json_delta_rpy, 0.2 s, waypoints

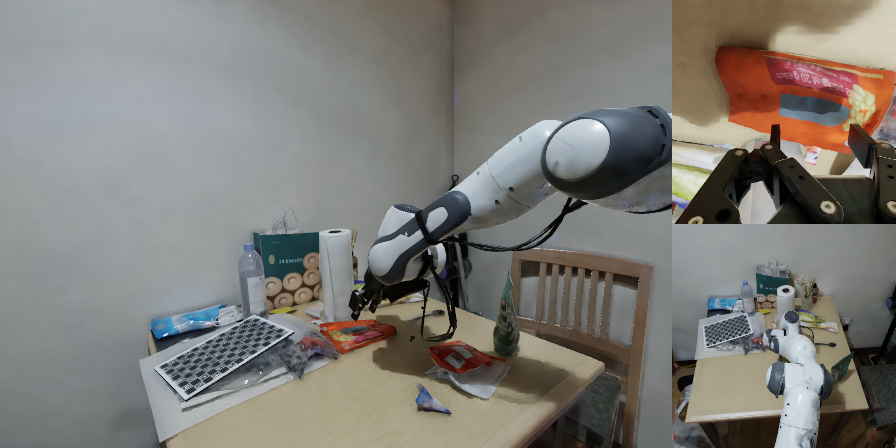R 847 -92 82, 45 5 -89, -9 100 1, 65. Camera 170 464 474, 81 -57 -15, -58 -81 -5

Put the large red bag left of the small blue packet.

{"arm": {"position": {"x": 9.0, "y": -0.2, "z": -13.3}, "rotation": {"roll": -0.7, "pitch": 0.1, "yaw": 0.1}}}
